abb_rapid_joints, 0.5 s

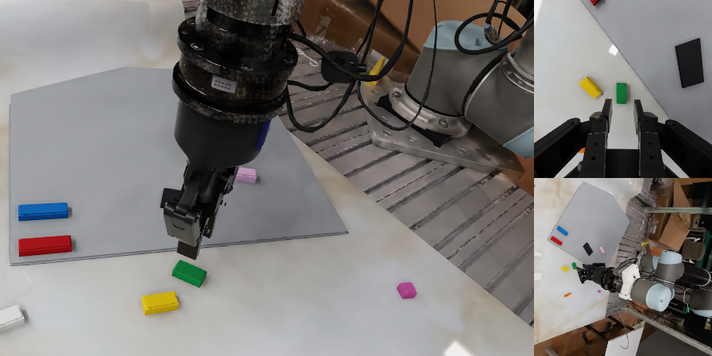R joints -6 -76 97 -110 -90 57, 570 51 61, 0 1 -100, -88 -48 0, 29. Camera 833 290 427, -65 -45 -61, -70 67 25
MoveAbsJ [-5.8,-75.9,96.6,-110.1,-90.4,56.7], vmax, fine, tool0;
g_MoveTo 28.7;

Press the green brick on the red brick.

MoveAbsJ [-5.6,-75.9,96.9,-110.4,-90.4,57.7], vmax, fine, tool0;
g_MoveTo 28.2;
